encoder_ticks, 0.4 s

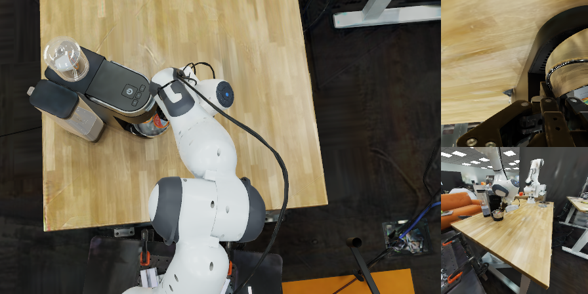R joints -24 40 29 -115 47 150 -124, 613 144 98, 13 64 -76, -98 18 -2, 7. Camera 192 -96 1471, 21 2 -98, 10 -100 0
1777,2505,2381,745,2585,3756,633,7

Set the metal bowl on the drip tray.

1791,2523,2384,759,2597,3769,661,0
